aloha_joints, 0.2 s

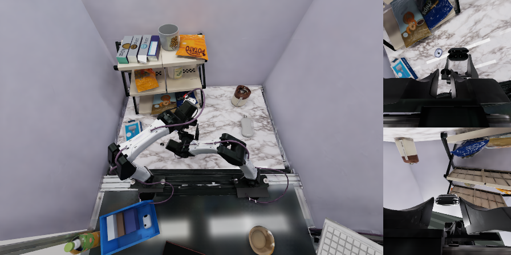R joints 71 123 81 -25 78 -114, 305 45 163, 95 -25 -20, 25 97 0, 69. L joints -47 84 82 -51 -25 -19, 288 87 237, 68 -11 -72, -30 -95 -13, 27. Camera -166 47 964, 49 0 -87, -1 -100 0
[-0.828, 1.470, 1.436, -0.885, -0.428, -0.326, 0.26, 1.231, 2.152, 1.422, -0.434, 1.365, -1.985, 0.66]

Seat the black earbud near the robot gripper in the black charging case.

[-0.878, 1.492, 1.420, -0.700, -0.558, -0.412, 0.22, 1.231, 2.152, 1.422, -0.434, 1.365, -1.985, 0.26]
